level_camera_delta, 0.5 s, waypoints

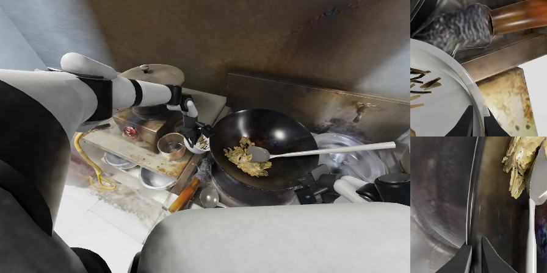R 324 512 254, -25 83 50, -35 -56 75, 6. L -69 498 419, -1 94 -34, -65 -27 -72, 7. Base. Camera 678, -2 73 68, 100 3 0

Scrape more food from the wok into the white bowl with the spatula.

R512502501500503497512 L499500499501499500493
